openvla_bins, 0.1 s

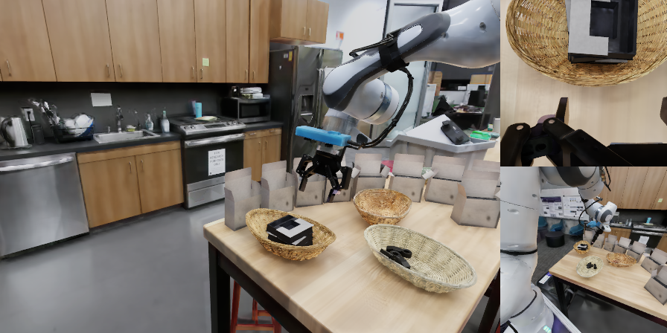R 174 83 746, -31 95 8, -67 -27 68, 88. Camera 423, 1 -95 -31

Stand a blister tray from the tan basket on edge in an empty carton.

125 129 125 122 127 129 254
